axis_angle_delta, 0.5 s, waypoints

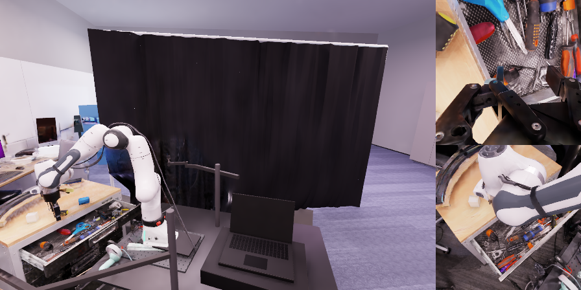R 500 208 49, -6 0 -100, -91 40 5, 54. Camera -738 932 755, 31 -92 -24, -95 -32 0

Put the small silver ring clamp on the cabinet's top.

position: -4.9 10.9 -9.4; rotation: 0.16 -0.05 0.99 9.6; gripper: 5.4
